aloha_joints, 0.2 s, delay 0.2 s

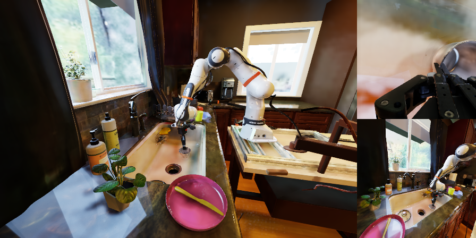R joints 0 41 4 -126 27 157 -41, 465 52 -153, -17 21 -96, -25 93 25, 4. Camera 309 934 377, 21 -93 -31, -97 -22 0
[-0.008, 0.723, 0.065, -2.203, 0.470, 2.737, -0.708, 0.04]

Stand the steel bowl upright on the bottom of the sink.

[-0.019, 0.783, 0.083, -2.157, 0.486, 2.787, -0.718, 0.00]
